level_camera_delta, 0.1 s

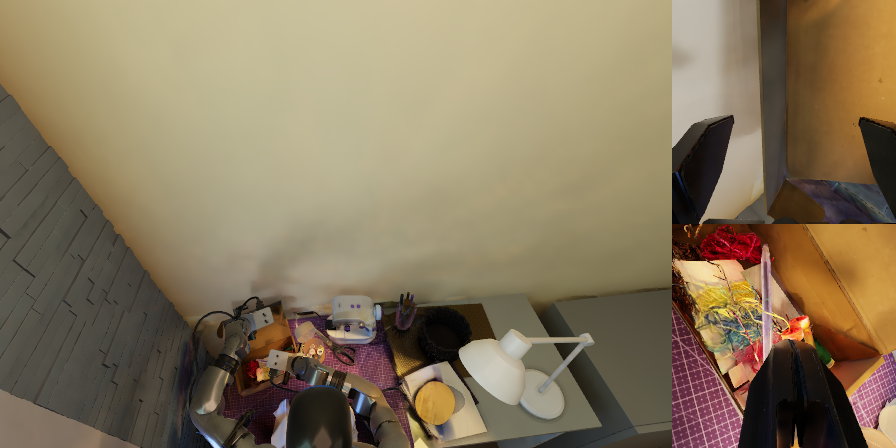R -201 1035 399, -61 69 40, 21 -34 92, 0. L -306 948 496, -7 79 61, 30 60 -74, 72. Camera 1122, -2 72 69, 100 3 0

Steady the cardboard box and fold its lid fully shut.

R510490499496502508500 L500500500500500500501
